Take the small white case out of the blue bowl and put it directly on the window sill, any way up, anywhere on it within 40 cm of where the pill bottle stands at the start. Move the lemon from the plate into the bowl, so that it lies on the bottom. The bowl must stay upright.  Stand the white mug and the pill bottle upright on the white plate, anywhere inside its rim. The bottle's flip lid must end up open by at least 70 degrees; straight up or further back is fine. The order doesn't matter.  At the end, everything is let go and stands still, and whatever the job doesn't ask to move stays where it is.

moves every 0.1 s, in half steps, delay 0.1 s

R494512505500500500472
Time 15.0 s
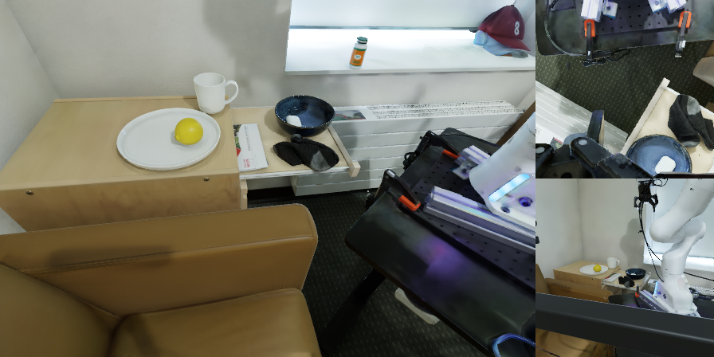C547 R575492385524596487421512439088e650435321

R490526511501502502472
R474562528502506504476
R459594544503510507487
R448626558504516509500
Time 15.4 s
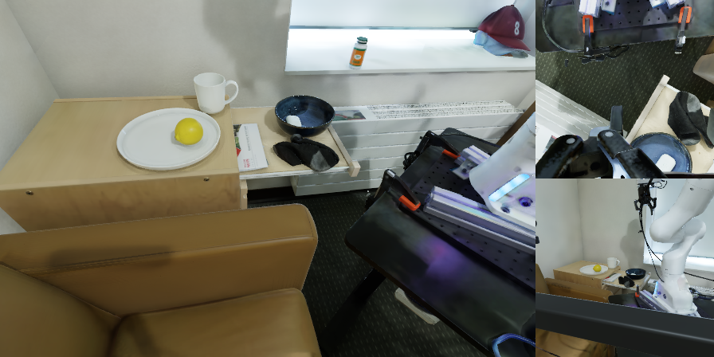C547 R572498388523597488421511440060e648435322

R441644566503520512500
R438654570502524514500
R435656569503526516500
R435654569504530518500
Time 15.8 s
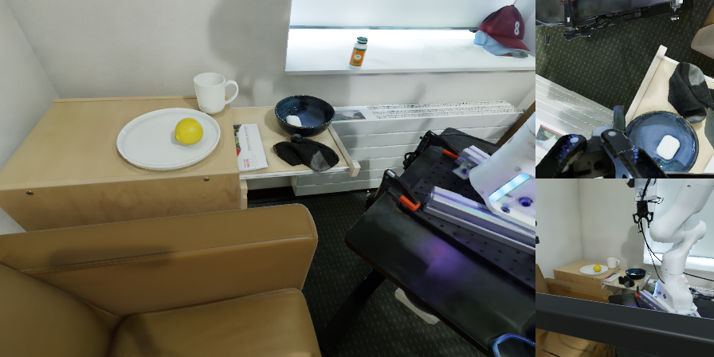C547 R563521398516598489415508447061e642432329

R435654569505530520500
R434652570505532520500
R434652570505532520500
R434654570505532520500
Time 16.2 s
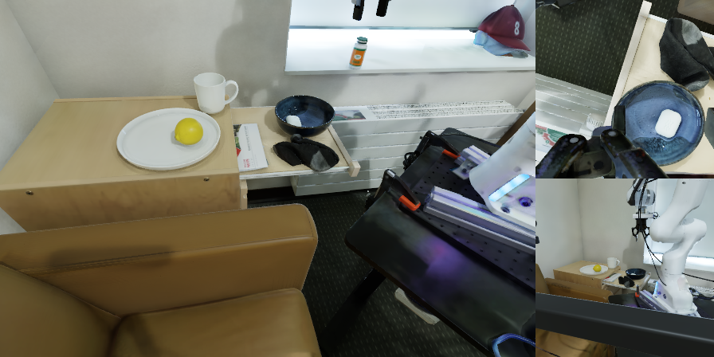C547 R555541407506599491409502458061e633431338

R434656570505532520500
R432660566503532521500
R433662563503530521500
R432664562504528518500
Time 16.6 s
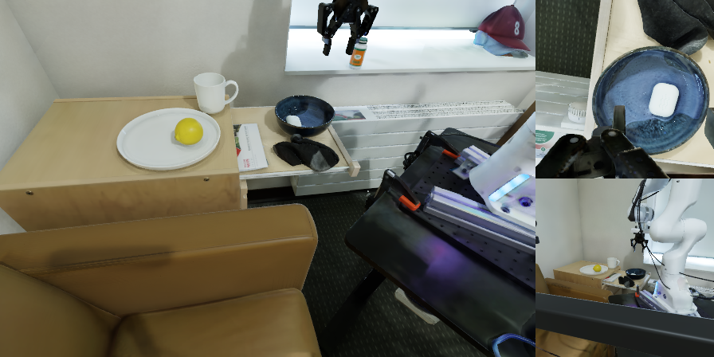C547 R544567417494600495404492473061e619433355

R433668559503526516500
R432658553504524513500
R432652548502520513500
R440618538502516508500
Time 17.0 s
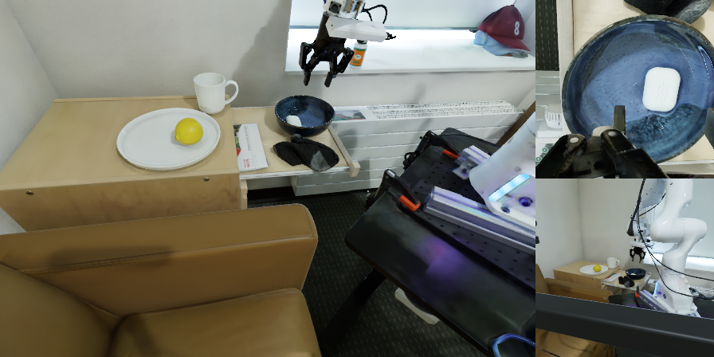C547 R538587423487599499402487482061e606440370

R449588529501512506500
R461548521501508506500
R472518516500506504500
R480502510500506504500
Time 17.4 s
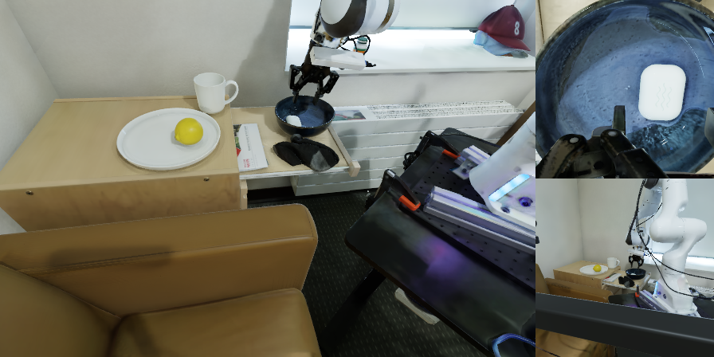C547 R533602426485599499402485486061e597449380

R484494508
R487494506
R488496503
R492496502
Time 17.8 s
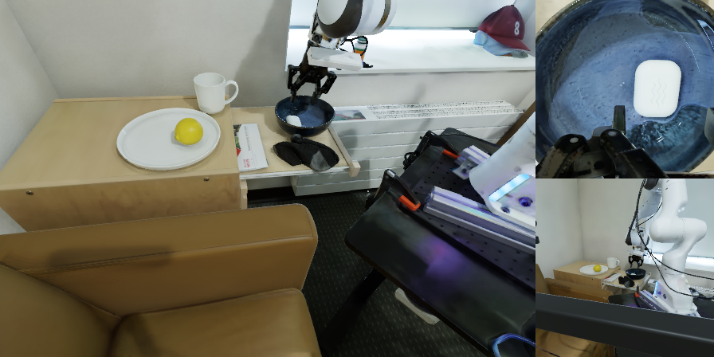C547 R532601427484599499402484487061e596450381

R496498502
hold
hold
hold
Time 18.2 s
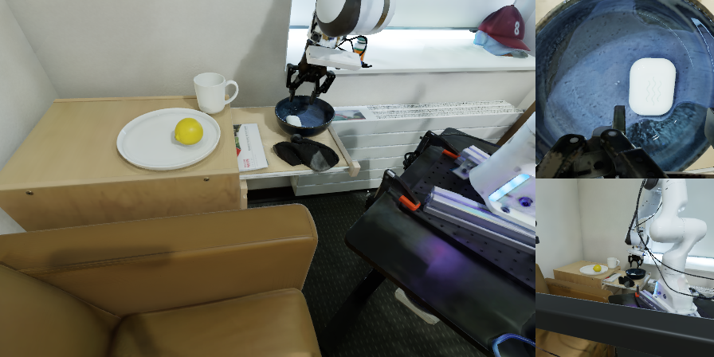C547 R531601427483599500402484488061e596450381

hold
R498514501500498500495
R496526502500498500495
R493554503
R489580505499498503500
R487588506
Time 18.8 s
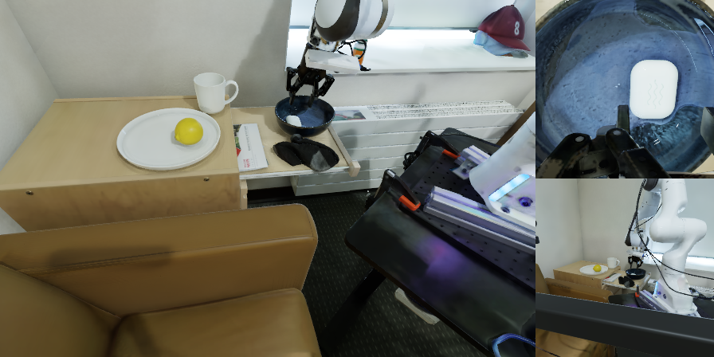C547 R531605427483599500402483489056e594453383

R486586507
R486572507
R484558508
R486540507
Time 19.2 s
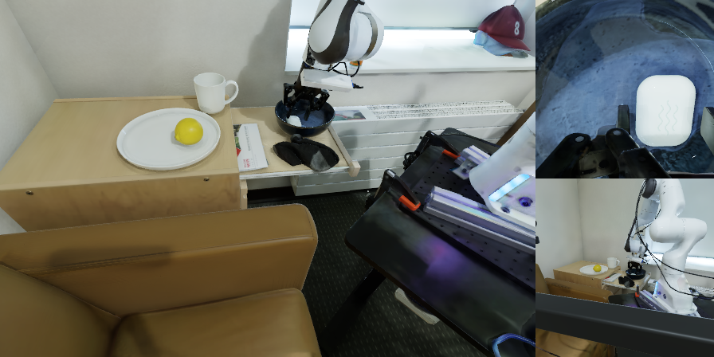C547 R529617427483598499402483490056e590460389

R490526507
R495514507
R496506506
R497502504
